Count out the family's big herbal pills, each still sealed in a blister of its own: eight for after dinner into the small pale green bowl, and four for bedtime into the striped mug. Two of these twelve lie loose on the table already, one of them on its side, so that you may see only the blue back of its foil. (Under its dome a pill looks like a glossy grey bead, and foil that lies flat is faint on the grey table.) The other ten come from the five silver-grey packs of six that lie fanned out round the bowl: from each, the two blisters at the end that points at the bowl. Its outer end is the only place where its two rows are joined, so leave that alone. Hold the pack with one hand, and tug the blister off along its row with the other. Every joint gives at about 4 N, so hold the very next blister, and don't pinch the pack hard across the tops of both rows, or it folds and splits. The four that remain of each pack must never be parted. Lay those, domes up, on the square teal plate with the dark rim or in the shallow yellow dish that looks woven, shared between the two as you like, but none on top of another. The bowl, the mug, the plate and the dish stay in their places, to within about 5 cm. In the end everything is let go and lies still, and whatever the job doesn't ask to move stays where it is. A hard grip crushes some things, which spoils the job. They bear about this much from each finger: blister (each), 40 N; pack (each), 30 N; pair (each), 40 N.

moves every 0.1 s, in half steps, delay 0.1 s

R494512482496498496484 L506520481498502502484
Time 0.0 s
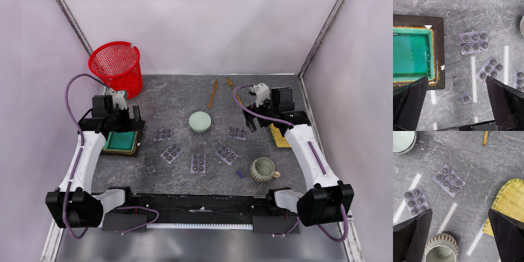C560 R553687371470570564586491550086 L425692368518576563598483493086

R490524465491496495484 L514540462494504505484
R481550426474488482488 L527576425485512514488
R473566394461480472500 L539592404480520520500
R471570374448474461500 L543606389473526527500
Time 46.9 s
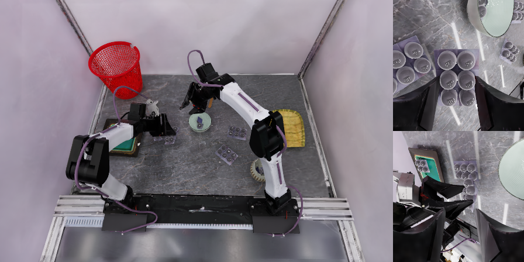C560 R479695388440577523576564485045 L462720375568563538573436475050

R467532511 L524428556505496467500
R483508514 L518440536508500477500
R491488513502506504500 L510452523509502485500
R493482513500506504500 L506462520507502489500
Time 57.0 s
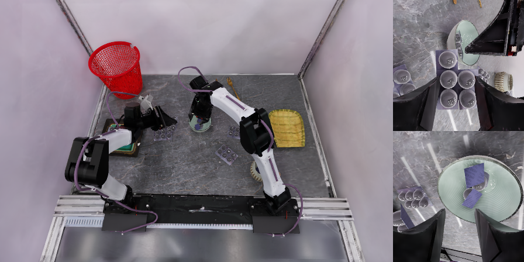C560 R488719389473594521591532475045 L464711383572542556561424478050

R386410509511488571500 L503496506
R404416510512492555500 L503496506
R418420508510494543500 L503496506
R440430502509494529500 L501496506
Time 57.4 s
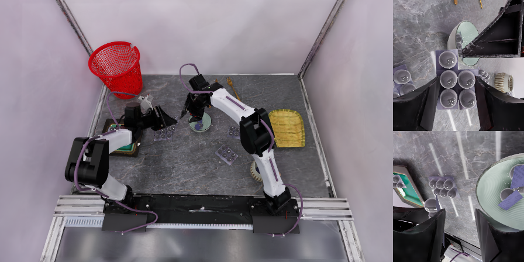C560 R477715390451584521582553479045 L464711383571542556561424479050

R454438501508496523500 L501496506
R464448502508496519500 L500496504
R472458503508498515500
R474458501507498513500
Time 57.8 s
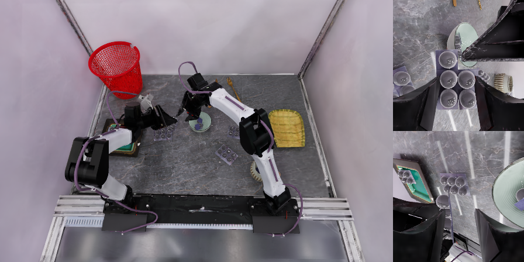C560 R473712390446581521579558481045 L464710384571541557561424478050

R476460500505498514500
R478462500505498512500
R482464502505498510500
R490470503505500508500
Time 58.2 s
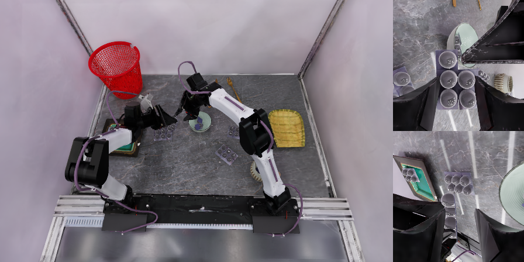C560 R471710390443579521577561482045 L464710384571541557561424478050

R496480502504500504500
R502488500
R504490498
R504492498
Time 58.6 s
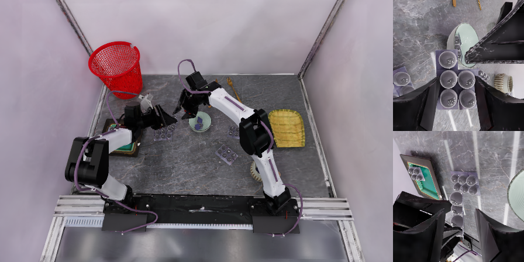C560 R470707391441578522576563483045 L464710384571541557561424478050

R504496498
R504502498
R504508498
R504512498
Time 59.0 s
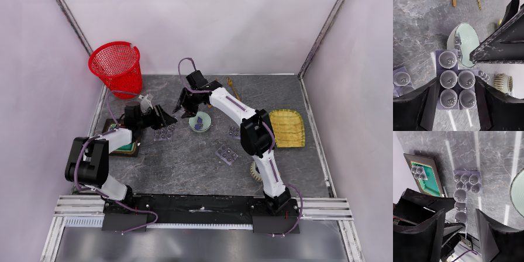C560 R470705391440577523575564484045 L464710384571541557561424478050

R504510498
R504510498
R504510500
R504510498
R504510498
R504510498
R502508500
R502506500
R500504500
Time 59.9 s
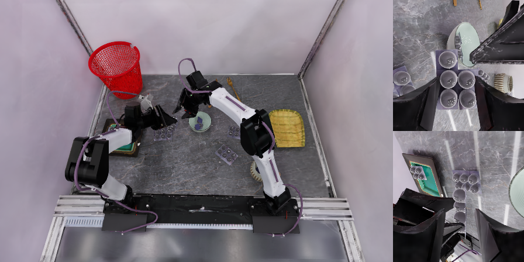C560 R470706390441577523576563483045 L464710384571542556561424478050

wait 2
R488524501
R476544502
R462562504
R452574505
R461570510
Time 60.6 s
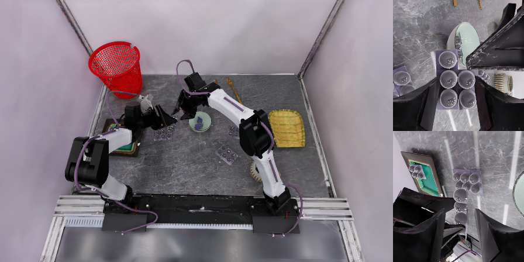C560 R467708389440577523576563485045 L464710384571542556561424478050

R475556513
R486532518
R488514519
R488512519
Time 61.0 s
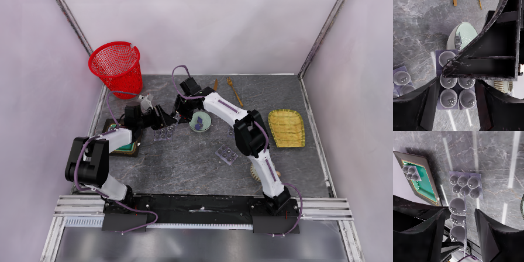C560 R464713388441578521577562484045 L464710384571542556561424478050

R488512519
R489516515
R491518513
R491520513
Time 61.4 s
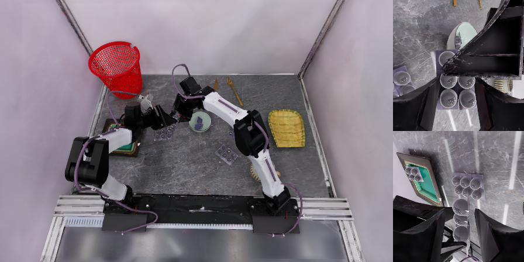C560 R464712389441577522576563484045 L464710384571542556561424478050

R491520513
R493518511
R495510509
R497498506
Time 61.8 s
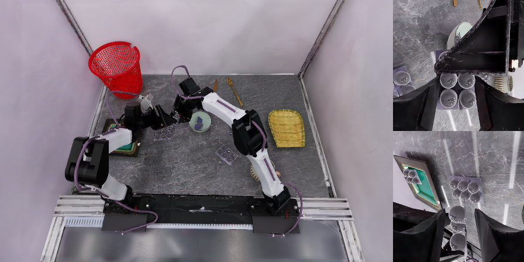C560 R463716390442578522577562483045 L464710384571542556561424478050

R494490505
R496490504
R498494502
R500496500
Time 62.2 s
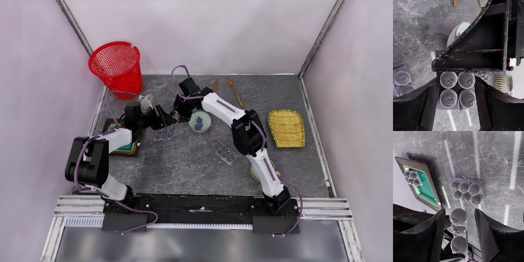C560 R462715390441578522576563483045 L464710384571542556561424478050

hold
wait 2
R502500498500500500495
R502500498500500500495
R502500498500500500492
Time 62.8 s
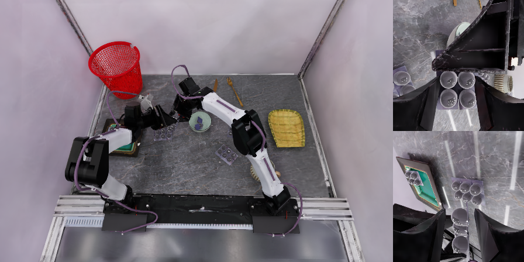C560 R462715391441577523576563483043 L464710384571542556561424478050

R502500498500500500492
R502500496500500500492
R502500496498500500492
R504500496498500500492
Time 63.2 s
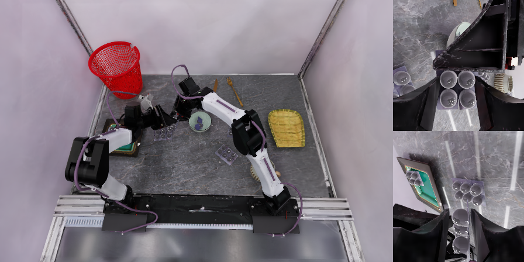C560 R462715391441577523576563483032 L464710384571542556561424478050

R502498498500500500492
R502498498500500500492
R502496498500500500492
R504496498500500500492
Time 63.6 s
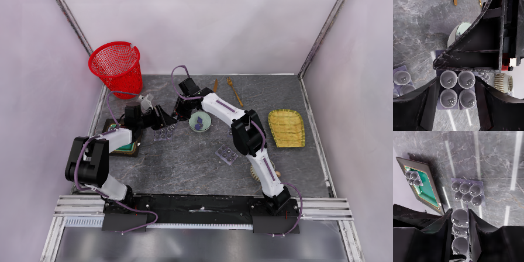C560 R462716391440577523576563483023 L464710383571542556561424479050

R504496498500500500492
R504494504500500500495
R507494511500498500495 L500496502
R511492525500498500506 L500496502
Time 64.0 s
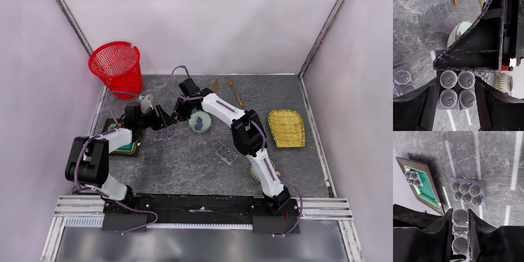C560 R462716391440577523575563483022 L464711383571542556562424479050

R514490537 L500496502
R524490544 L498498504
R539496548 L498506498
R591500527505496491500 L469514493494496505500
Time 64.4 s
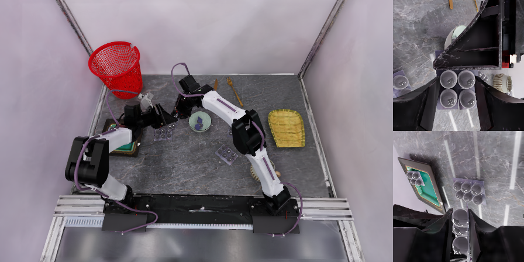C560 R463713392441577522576563483022 L465708385573539557560424475050

R642498512508494483500 L441518494493496507500
R683494484513492473500 L385522495497488526500
R705474463519490466500 L336518506505478546500
R678460432524482463500 L323508500509478565500
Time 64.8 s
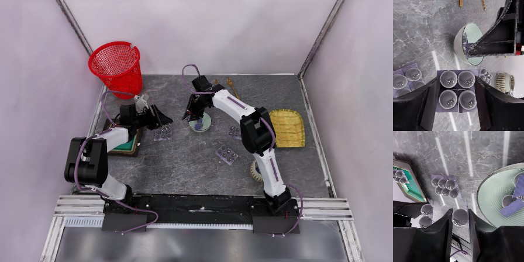C560 R482716390447582520581556482022 L455711384568545558565426481050

R651466407526476461500 L323500498512480581500
R644484391524472455500 L321510496511480585500
R652498390519474452500 L316528492505480586500
R656502394519476448500 L342556490501484568500
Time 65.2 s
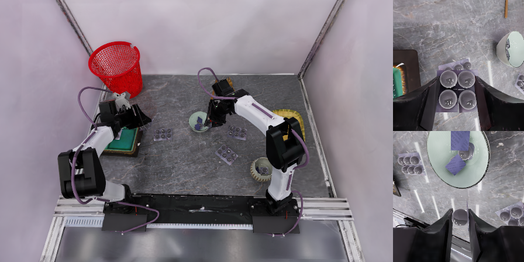C560 R506709374459588525590543495022 L429711386542559569587452487050

R661502398519478448500 L369572493499490552500
R665502397517480448500 L419578496501498534500
R666502395515480450500 L455594494498502520500
R666502393511482453500 L483580494499504512500
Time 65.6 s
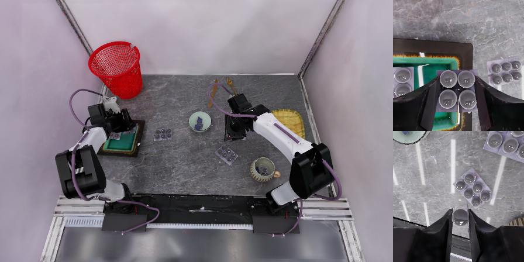C560 R528708356475592532597524508022 L411719385523567570596473494049

R666504391508482455500 L490554501503502510500
R654514394502486464500 L491528509509502507500
R645524397497488472500 L491518509509500507500
R607558421492490479500 L494516503505500506500
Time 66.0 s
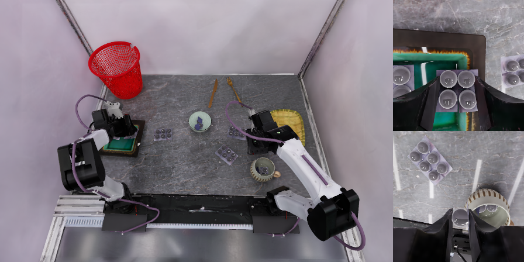C560 R551707340488591540599508512022 L410727384523569569597475493049

R569584443488488485500 L496516498
R529594469487484491500 L496516496
R509584493491486495500 L495516494
R501556512500492500500 L497516494
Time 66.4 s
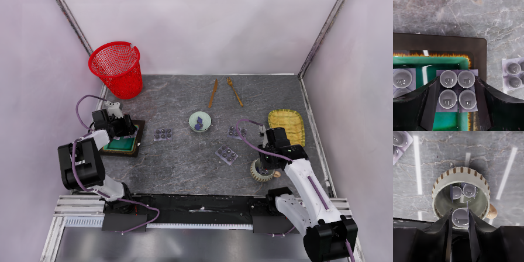C560 R563719329495593535599500514022 L409727385522567570597476493049

R496538520504494502500 L497514494
R496520520504494502500 L498508496
R498510516
R497504512
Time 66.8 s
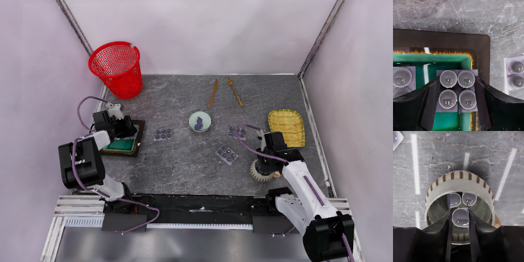C560 R563725330495593537599500515022 L409729384521568570597477493049

R499504508
R498504504
R498506502494498501500
R498504502
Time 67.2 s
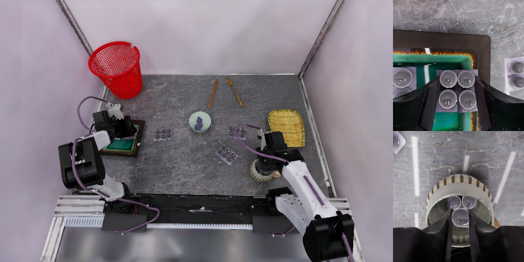C560 R563725331494592538599500516022 L409729384521568570597478493049

hold
R500498504
R501494506
R500494504
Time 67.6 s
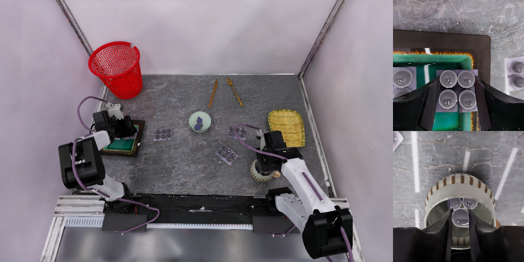C560 R563726331494594535599500517022 L409729384521568570597478493049

R498494504
R498494504
R498494504
R498494504
R498496502
hold
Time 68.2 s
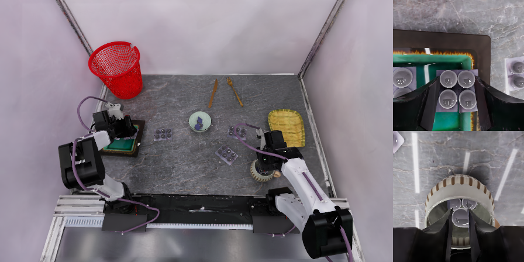C560 R563726331494593535599500517022 L409729384521568570597478493049

hold
hold
R502500500500500500514 L500500500500500500514
R502500500500500500512 L500500500500500500513
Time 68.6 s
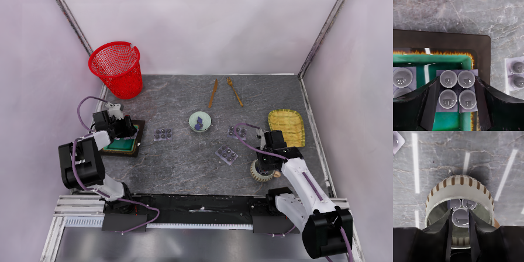C560 R563726331494593536599500517022 L409729384521568570597478493050

R502500500500500500509 L500500500500500500511
hold
R500478500 L500478500
R500454500 L500454500
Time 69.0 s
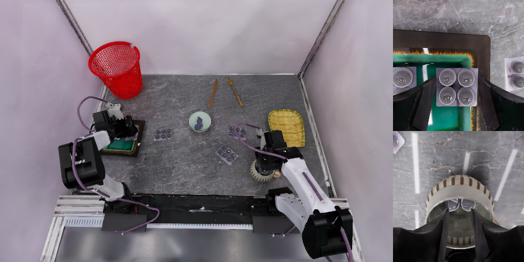C560 R563725331494593536599500517033 L409729384521568570597478493062

R487412507498500502500 L524424498500518504500
R473384511494502505500 L546392501505536508500
R433402529487506513500 L571406505508566515500
R398436542480510520500 L596444494504588518500
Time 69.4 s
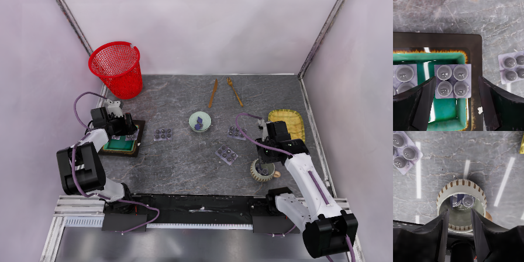C560 R560709337491590542598501518033 L411721384524569569597480486062

R373478555471514527500 L603490482498602520500
R362494566469520533500 L600514474494608523500
R357488577476526541500 L594520477496612522500
R350478587482528546500 L590514479498614522500
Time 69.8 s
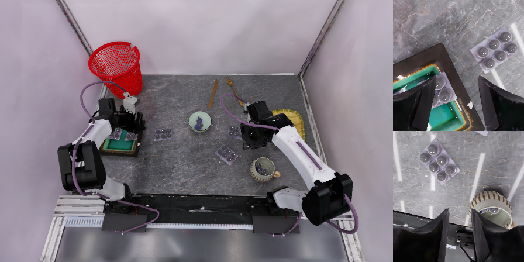C560 R542703347482593531598514515033 L424718384544573553583490445062

R343476594483528550500 L592514479502614520500
R341478594481526552500 L592516475500614520500
R338478592481524552500 L588522471500604516500
R338476590481522550500 L584524472497592514500
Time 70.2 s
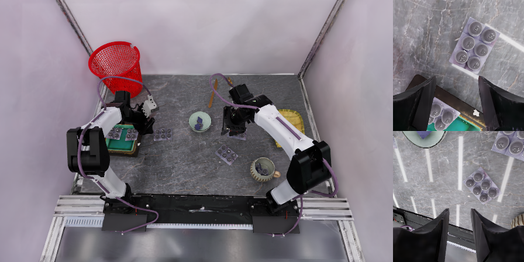C560 R520700363466590527594535502033 L437722383555579526544499410062

R338474590483520548500 L566522473497566508500
R338474592482518546500 L552518477496546504500
R355480581484516538500 L529506485498526502500
R368482571483514532500 L513498493498514500500
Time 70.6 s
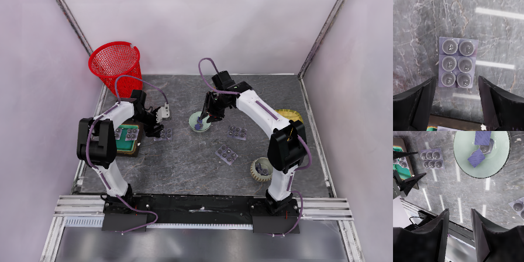C560 R497696379450582526584554492033 L447727380556582507512500401062

R398488548486510523500 L508494497498508500500
R423492534488506517500 L506492497496504500500
R457502510489504509500 L506492497
R476506498490502505500 L506492497
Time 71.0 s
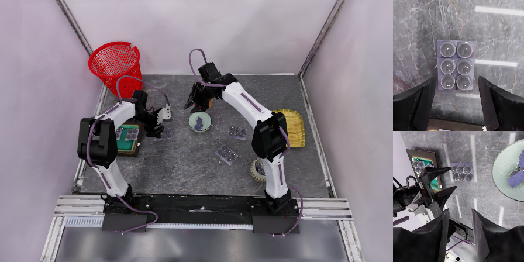C560 R482693389441577526576563487033 L448727380556583506509501400062

R489512489490502501500 L506494497
R491512487490500499500 L504500496
R491512487490498499500 L503502494
R491512489492498501500 L502502496
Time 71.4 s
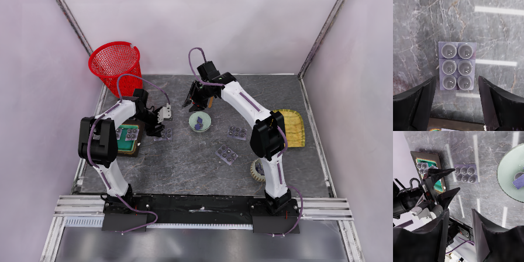C560 R481692390441576526576564485033 L448726380556583504508500400062

R491516489492498501500
R495514492
R499512494
R502512496
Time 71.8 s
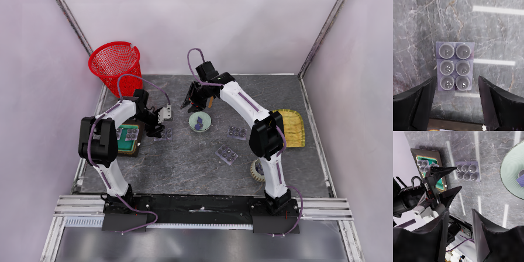C560 R479693389440576524575564484033 L448726379556583504508499400062

R502508498
R502506498
R502504500
hold
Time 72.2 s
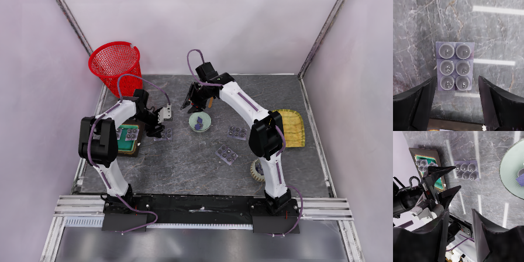C560 R479694388440577523575564483033 L448726379556583504508499400062

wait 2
L504512502500502498500
L511524505
L513540507500506498500
L515552509502506498500
L511548507502506498500
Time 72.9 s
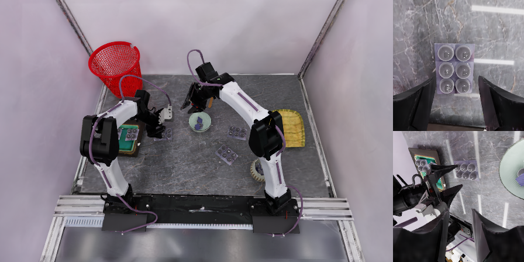C560 R479694388440577523575564483033 L449729380556583502506498400062

L506538503
L504528498
L503520494
L503518492
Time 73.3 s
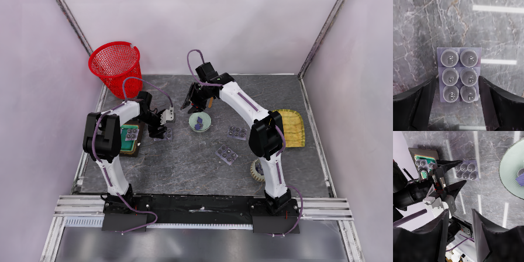C560 R479694388440577523575564483033 L450733381556583502505499400062

L501518490
L501518488
L501518488
L503514490
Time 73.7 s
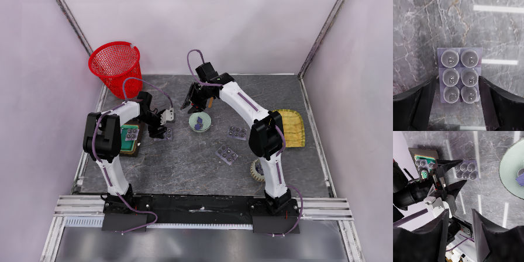C560 R479694388440577523575564483033 L450734381556583502505499400062

L503508494
hold
hold
hold
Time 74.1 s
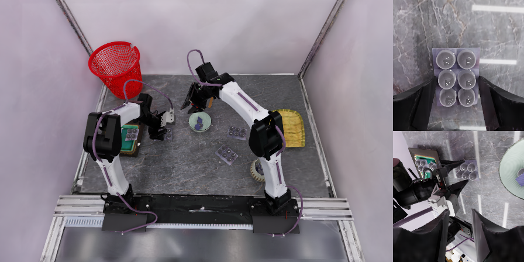C560 R479694388440577523575564483033 L450735380556583501504499400062

hold
hold
hold
hold
R500500500500500500513 L498498500500498500494
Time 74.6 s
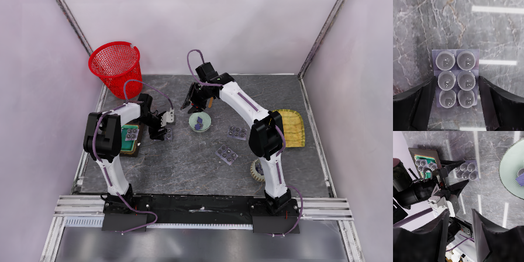C560 R479694388440577523575564483033 L450735380557582501504499400062

R502500500500500500513 L498498500500498500494
R500500500500500500509 L498498500500500500487
L498498500500500502487
L498498500500500502487
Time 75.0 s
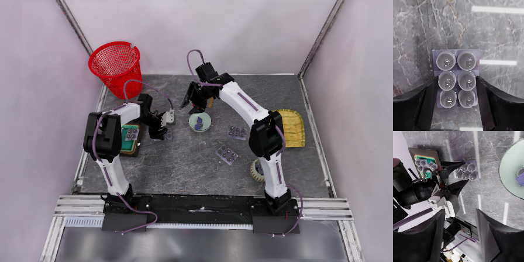C560 R479694388440577523575564483046 L450735380557582501504499400052

L498498500500498502487
L498498500500498500494
L498498500500500500494
L500476500500500502494
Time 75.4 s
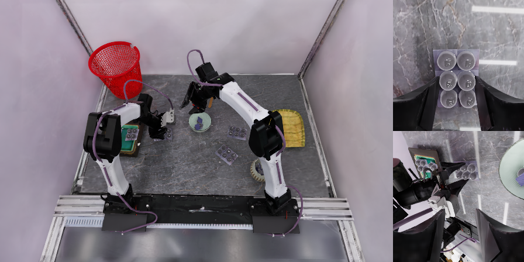C560 R479694388440577523575564483046 L450735380557582501504499400050

L500454500500500500504
L506432501489478489500
L513410509480458478500
L520402518470436465500
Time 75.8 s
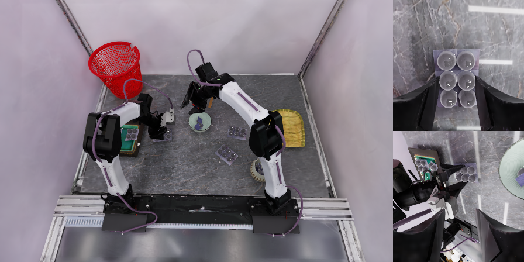C560 R479694388440577523575564483046 L451733378557582499507495400050

L526406520461424456500
L526418518455414450500
L530426517453412448500
L538432518454412446500
